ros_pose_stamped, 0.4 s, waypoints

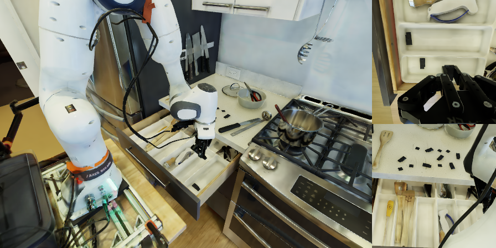R 391 -169 1, -1 1 -100, 100 -1 -1, 18. Camera -77 -525 638, 56 55 -62, 69 -72 -1
pose: {position: {x: 0.3913, y: -0.1690, z: 0.0008}, orientation: {x: -0.709, y: -0.705, z: 0.001, w: 0.007}}
gripper: {position: 0.0178}

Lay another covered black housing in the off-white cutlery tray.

pose: {position: {x: 0.3594, y: -0.2001, z: -0.0994}, orientation: {x: -0.712, y: -0.702, z: -0.001, w: 0.000}}
gripper: {position: 0.0000}
